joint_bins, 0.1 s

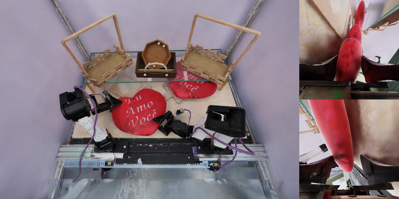R joints 72 100 13 60 21 99, 140 28 48, 59 68 -43, -28 -32 -90, 88. L joints 28 106 33 -5 78 -11, 264 261 56, 50 -84 -22, 9 -20 98, 71. Camera -135 38 863, 48 4 -88, 2 -100 -4

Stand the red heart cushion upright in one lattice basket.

109 126 126 131 97 116 254 128 128 128 128 128 128 91
